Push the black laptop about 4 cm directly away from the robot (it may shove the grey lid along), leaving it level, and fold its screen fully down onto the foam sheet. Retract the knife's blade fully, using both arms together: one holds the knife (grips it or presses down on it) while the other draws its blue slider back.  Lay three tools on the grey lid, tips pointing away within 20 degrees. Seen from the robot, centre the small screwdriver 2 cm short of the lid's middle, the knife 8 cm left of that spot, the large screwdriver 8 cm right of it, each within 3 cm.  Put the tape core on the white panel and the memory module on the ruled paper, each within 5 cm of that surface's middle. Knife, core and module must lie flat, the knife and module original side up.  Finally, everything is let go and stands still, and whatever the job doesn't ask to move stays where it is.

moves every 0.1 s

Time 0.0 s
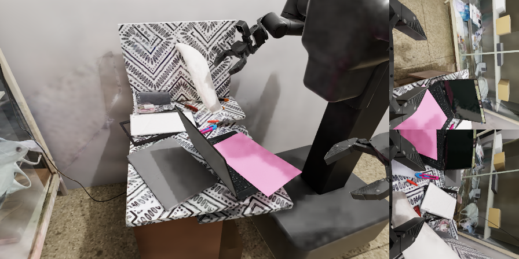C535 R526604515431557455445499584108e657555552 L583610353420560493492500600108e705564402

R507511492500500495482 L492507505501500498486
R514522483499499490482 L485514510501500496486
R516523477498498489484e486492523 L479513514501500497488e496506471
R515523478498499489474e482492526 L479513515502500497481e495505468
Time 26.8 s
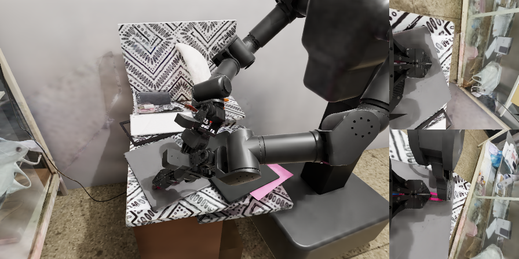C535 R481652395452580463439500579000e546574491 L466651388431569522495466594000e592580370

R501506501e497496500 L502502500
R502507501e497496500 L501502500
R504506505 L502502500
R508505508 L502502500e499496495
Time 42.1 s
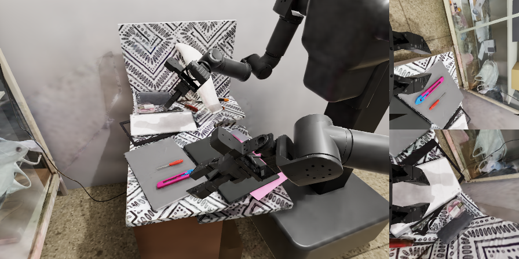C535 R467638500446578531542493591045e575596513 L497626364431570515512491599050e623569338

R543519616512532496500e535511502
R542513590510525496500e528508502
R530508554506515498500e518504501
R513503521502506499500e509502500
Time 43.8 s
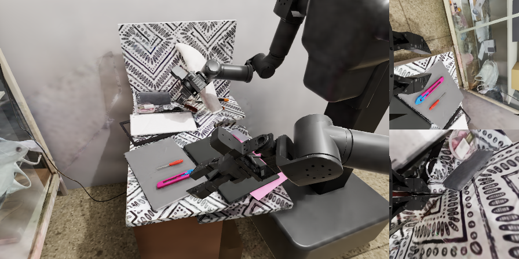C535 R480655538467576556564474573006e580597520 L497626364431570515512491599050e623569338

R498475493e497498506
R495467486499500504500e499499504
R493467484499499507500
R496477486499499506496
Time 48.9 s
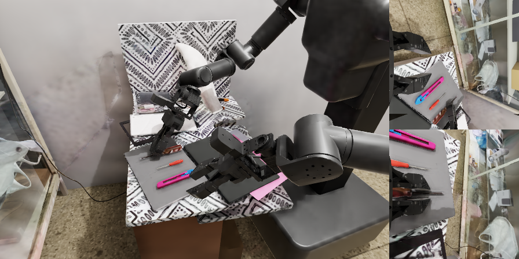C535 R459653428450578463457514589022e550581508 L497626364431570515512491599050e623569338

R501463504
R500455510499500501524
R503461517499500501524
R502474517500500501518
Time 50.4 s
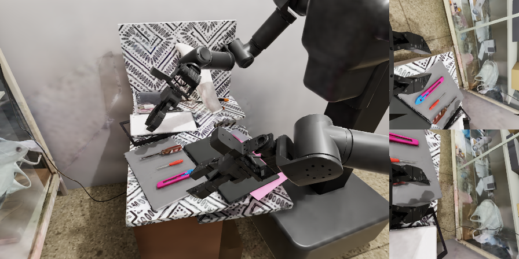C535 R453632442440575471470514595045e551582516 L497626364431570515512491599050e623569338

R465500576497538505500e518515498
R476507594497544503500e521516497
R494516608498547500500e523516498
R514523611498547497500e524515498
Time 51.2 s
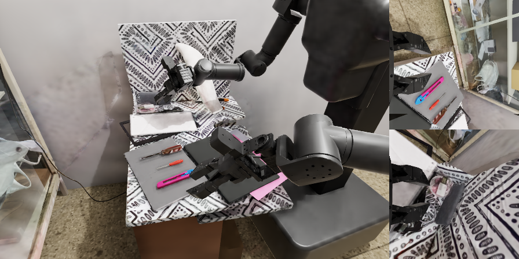C535 R456643518451575544577513563045e568593515 L497626364431570515512491599050e623569338

R511506515500507499500e504502499
R502502502
hold
hold
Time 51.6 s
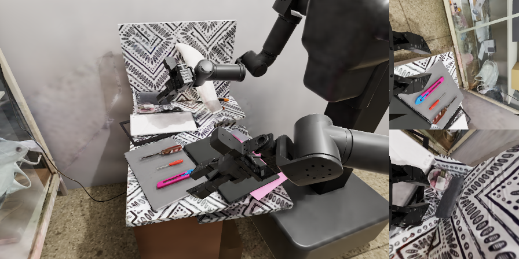C535 R458644520453575546579513560045e568593515 L497626364431570515512491599050e623569338

hold
R496512507502500494485
R492524516503500489485
R493516514502501492489
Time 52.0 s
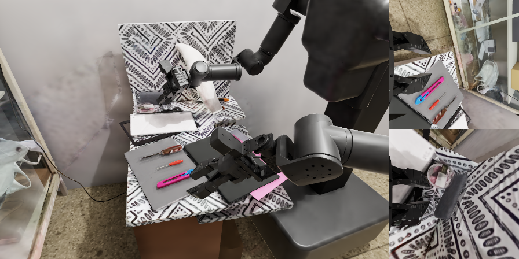C535 R456649523460578548580504560034e564591515 L497626364431570515512492599050e623569338

R495512509501501496491
R496516505501500496494e487491503
R498518505501500497500e489493504
R497514504
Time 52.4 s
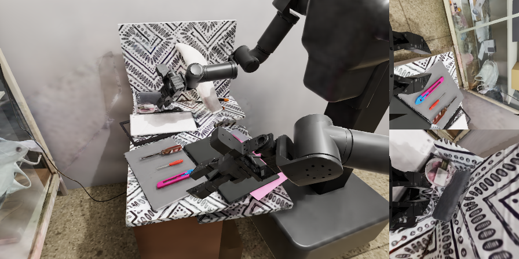C535 R455655526463579549580501560027e559588515 L497626364431570515512492599050e623569338

R499509501501500500473
R500503501501500500474
R500500499500500500482
hold
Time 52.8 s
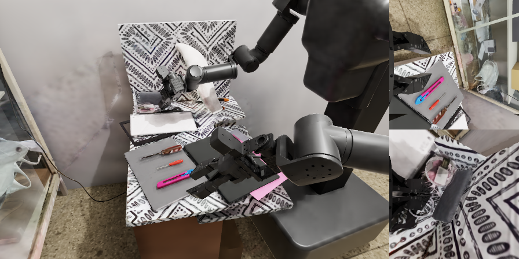C535 R455657526463579549580500560004e559588515 L497626364431570515512492599050e623569338

hold
hold
R500489495500500501497
R500477490499500502497
R499475484498499507497
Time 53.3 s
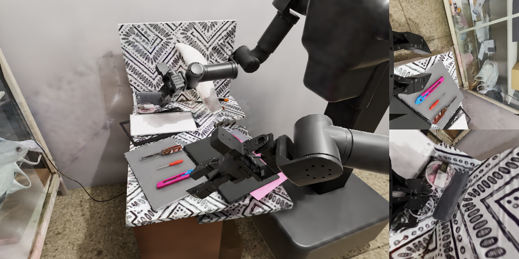C535 R455652524462578549580501560004e559588515 L497626364431570515512492599050e623569338

R499479482497500510497
R502488486498500507497e511506506
R501492490498500505497e506503508
R500496497
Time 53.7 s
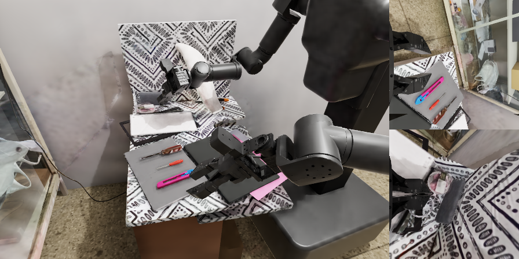C535 R454646518454576546580512559004e563591517 L497626364431570515512492599050e623569338

hold
hold
hold
R501500486501493498498
R501501470503486496497
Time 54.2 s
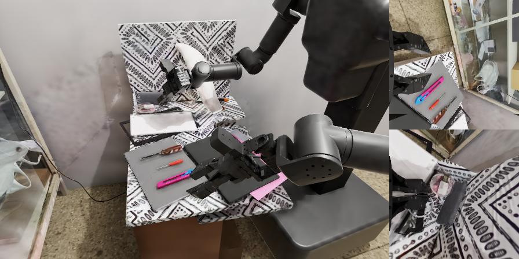C535 R455646514452576544576511564004e564591517 L497626364431570515512492599050e623569338

R500501475502488497498
R499500474502488497498
R499499469502485497498
R499500473501488498498
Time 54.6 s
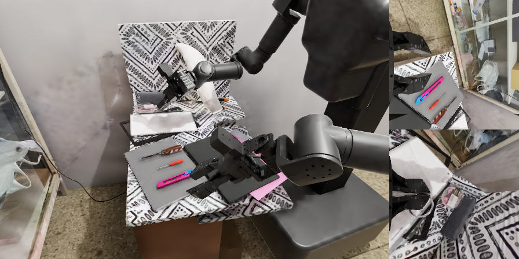C535 R455647504448577537564506577004e564591517 L497626364431570515512492599050e623569338

R499500475502489497498
R499501469503485496498e489493502
R499500475502489497498e491494503
R498508483502494499498
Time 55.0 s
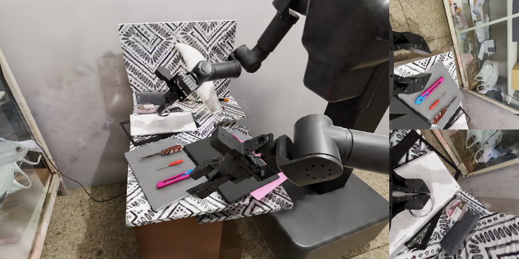C535 R455647493446578531551501586004e561589518 L497626364431570515512492599050e623569338

R499518479501495499498
R501523482500497499498
R500521491
R500512498501500499520
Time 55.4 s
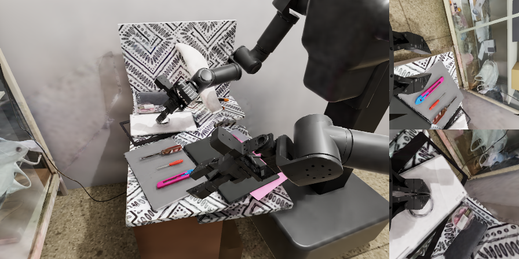C535 R455654488445579529547501588004e560589514 L497626364431570515512492599050e623569338

R500504499501500499520
R499499499500500500516
R500500500500500500506
hold
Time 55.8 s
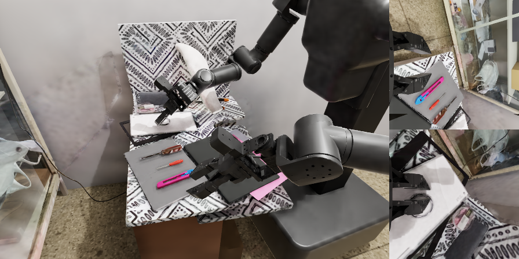C535 R455655487446579529547500588022e560589513 L497626364431570515512492599050e623569338

hold
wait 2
R500486500
R500472500
R496466504500500501523e494495515
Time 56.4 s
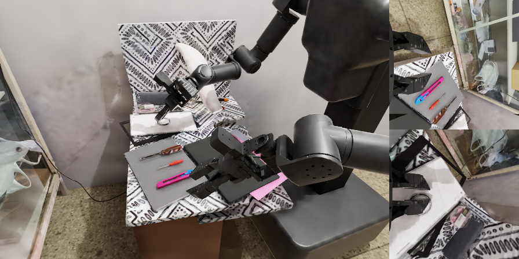C535 R455649487446579529547500588024e559588515 L497626364431570515512492599050e623569338

R496469507500500501523e493494516
R496477507500500501518
R497484503499499501507
R498492502
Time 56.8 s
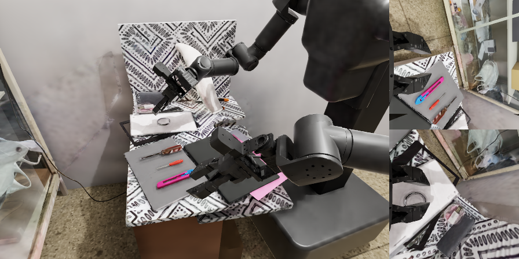C535 R454641489446579529547500588044e558587519 L497626364431570515512492599050e623569338

R499497502
hold
hold
R498499501e499499499
R490497503501498502500e497498500
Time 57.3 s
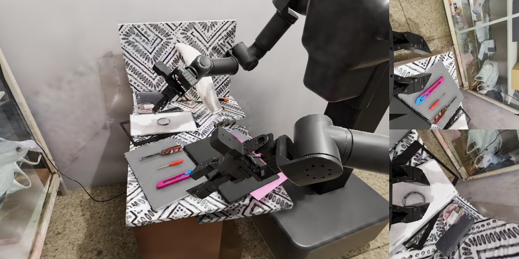C535 R454640490445579528547500588044e558587519 L497626364431570515512492599050e623569338

R479493506503495504500e495496501
R470490511504492505500e492494502
R464488514504490506500e491492504
R462488518505489506500e489491505
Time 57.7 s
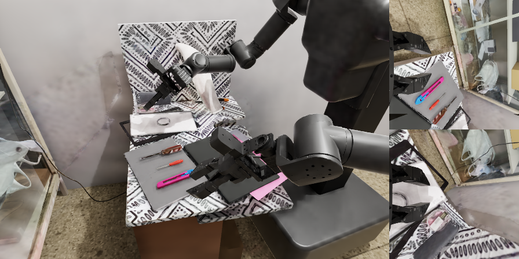C535 R441637493435572524534499594044e554584520 L497626364431570515512492599050e623569338

R463489520506487504500e488490505
R466492523506487501500e487488505
R471495526505488499500e487487505
R477499528504488497500e488487505
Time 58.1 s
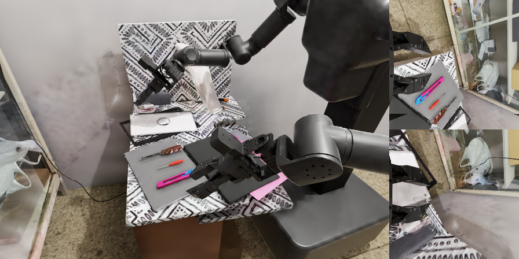C535 R429634500431570517517492598044e550580522 L497626364431570515512492599050e623569338

R485504530503489494500e488487506
R493507532502491491500e488486506
R499509532501493490500e489486505
R504509531500494490500e490488505
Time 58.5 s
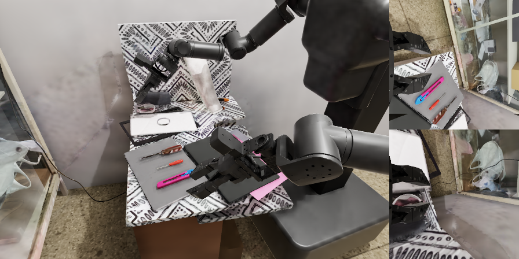C535 R427638513438578508499488599044e545575524 L497626364431570515512492599050e623569338

R510510528498496489500e492489505
R512508525497498490500e493490505
R511506520497499492500e494492504
R509504514498499494500e496494503
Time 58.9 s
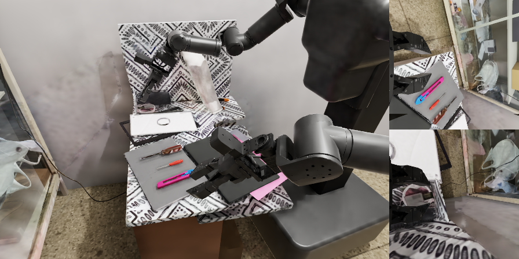C535 R431642521449586503493492599044e543571526 L497626364431570515512492599050e623569338

R506502508499500496500e497496501
R502500504e498498500
hold
hold
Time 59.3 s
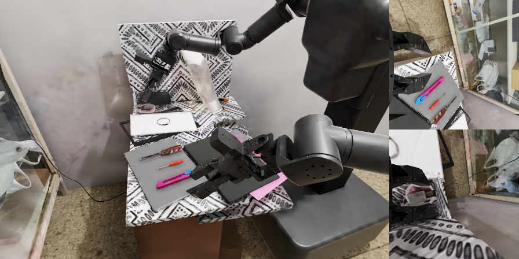C535 R432642523451587503493493600044e542570526 L497626364431570515512492599050e623569338

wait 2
R493513502497500500500
R487526505493499500500
R493521507496500499500
R496515506
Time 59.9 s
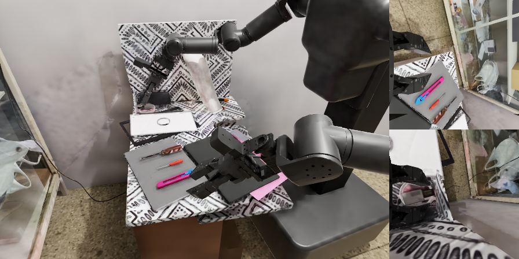C535 R429650525451587498493499600044e538566525 L497626364431570515512492599050e623569338

R493516500499500500500
R498517499
R500512500
R499505499500500500468
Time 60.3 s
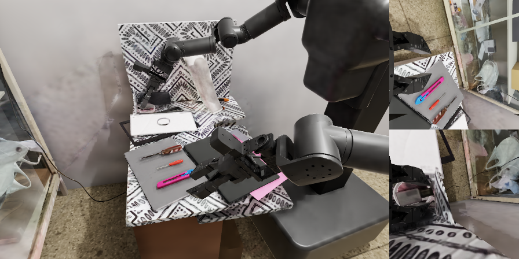C535 R428655524451587496493500600044e535561521 L497626364431570515512492599050e623569338

R500502500500500500468
R499499500500500500475
R500500500500500500490
R500500500500500500490
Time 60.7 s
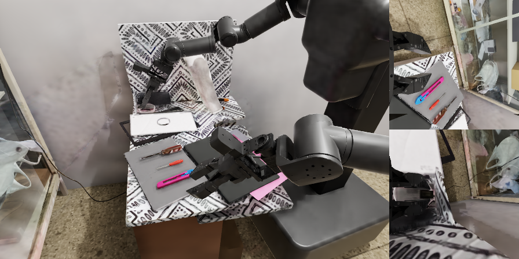C535 R428655524452588496493500600023e535560520 L497626364431570515512492599050e623569338

R500500500500500500490
R501492498
R502483495501500500490
R503476489504499502490
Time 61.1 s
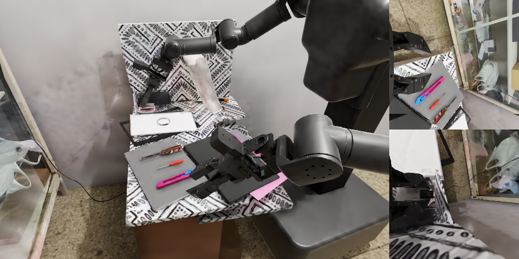C535 R429651523452588498493498600023e537564522 L497626364431570515512492599050e623569338

R507475483505499503490
R507482483504499502490
R505489487
R502495494
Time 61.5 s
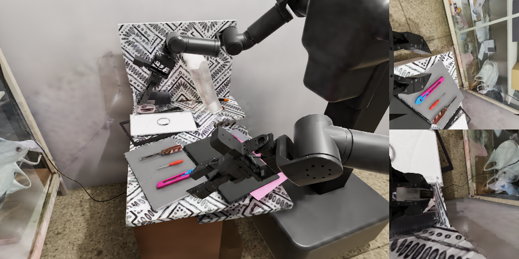C535 R431645518450587502493493599023e541570523 L497626364431570515512492599050e623569338

R500498497
hold
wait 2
R514499493501499502490
R527498486501498503490
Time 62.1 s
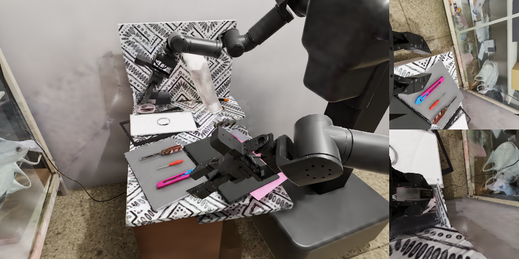C535 R432643517449586503493492599023e543573524 L497626364431570515512492599050e623569338

R535502482500498503490
R522502490
R522502490500498501490
R527499487500498502490
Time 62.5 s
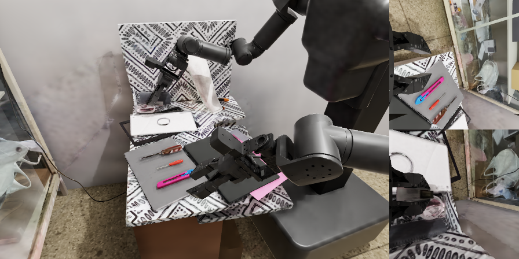C535 R444643511446584502490492599023e555584525 L497626364431570515512492599050e623569338

R534500482500498503490
R522502489
R522501489500498501490e520510508
R527498487500498502490e525511509
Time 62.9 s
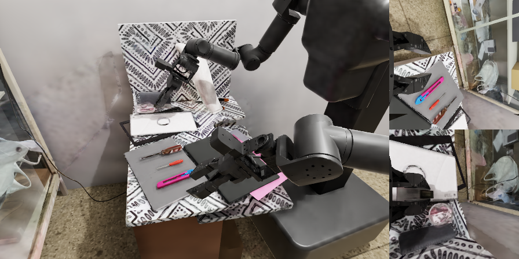C535 R453643506444583500489492599023e564589525 L497626364431570515512492599050e623569338

R533500485501498503490
R523502490
R523502489500498501490
R527499488500498502490e524507510
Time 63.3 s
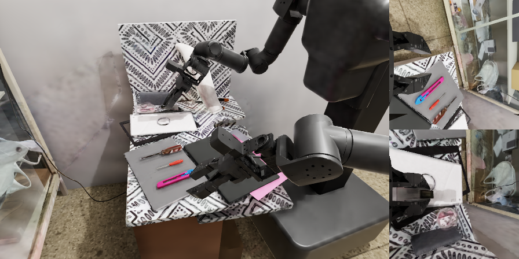C535 R465642500441581500486491599023e575594526 L497626364431570515512492599050e623569338

R535501483500497502490e529507512
R522502491
R523502491500498500490
R529500489500497500490
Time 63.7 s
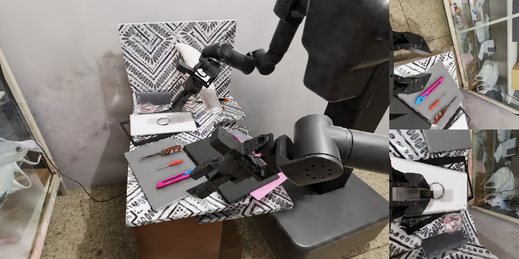C535 R475642496440580498483490598023e583596529 L497626364431570515512492599050e623569338

R536502487500496500490e525501516
R522502492e514497519
R523504495501497499490
R530504493501496499490
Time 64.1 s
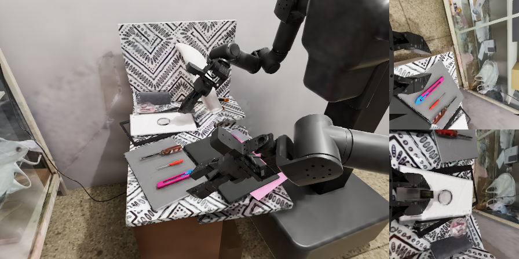C535 R486643492440580496479490597023e590596534 L497626364431570515512492599050e623569338

R537505491501495498490
R524504494501497498490e511496515
R524504494500496498490e509494518
R530505495501495498490
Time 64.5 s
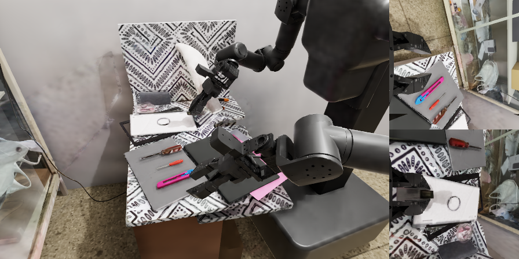C535 R495644490442581494475490596023e596595539 L497626364431570515512492599050e623569338

R538507492501494497490
R524504495501497498490
R524504495501497498490
R531504493500495498490e512492517
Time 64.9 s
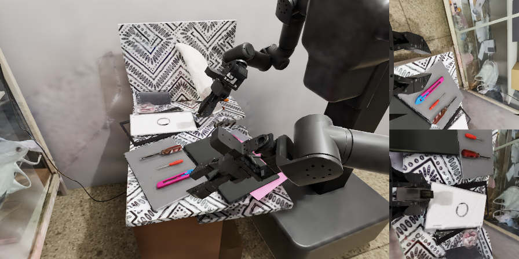C535 R508645487445583491468490594023e603594542 L497626364431570515512492599050e623569338

R539506492500494497490e515489521
R525504497501496498490
R525504495501496497490
R530504494501496497490
